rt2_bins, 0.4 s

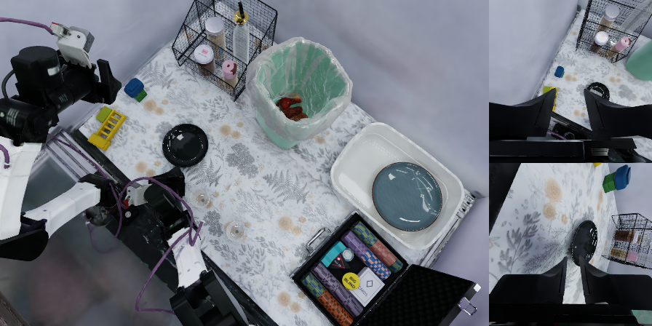R 190 198 51, 32 74 -59, 60 32 73, 26. L 247 411 301, 75 33 -57, 40 -91 1, 59. Camera 188 -95 963, 18 16 -97, 66 -75 0

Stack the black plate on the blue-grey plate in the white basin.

0 132 131 123 128 128 128 180 128 128 128 128 128 128 90
